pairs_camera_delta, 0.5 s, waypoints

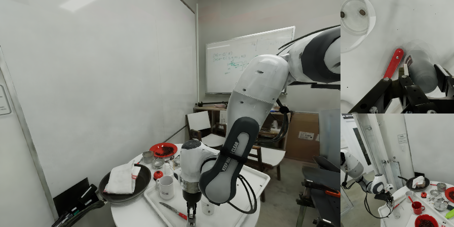R 90 437 573, 4 96 26, -19 26 -95, 36. Camera 649, -6 -97 -25

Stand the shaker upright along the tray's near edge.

position x=+11 y=-10 z=-5 rotation rx=-0.6 ry=+0.5 rz=-1.7 grip=-36
